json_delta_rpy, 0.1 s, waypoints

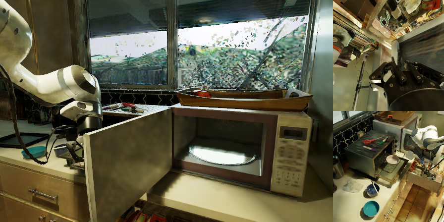R 366 -175 171, -43 -52 -74, 77 -64 0, 30. Camera 32 -610 437, 86 48 -18, 49 -87 -1

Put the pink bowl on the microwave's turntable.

{"arm": {"position": {"x": 15.4, "y": 18.8, "z": 24.2}, "rotation": {"roll": -1.1, "pitch": 0.8, "yaw": 0.0}, "grip": 0.34}}
